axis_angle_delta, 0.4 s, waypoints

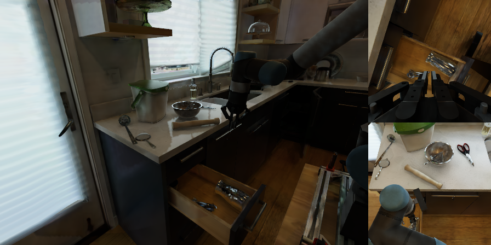R 495 -31 94, 10 -2 -99, -91 -41 -9, 7. Camera 156 657 393, 63 -68 -36, -74 -67 -2

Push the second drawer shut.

position: -11.2 5.7 -10.7; rotation: 0.17 -0.11 -0.98 14.3; gripper: 0.2
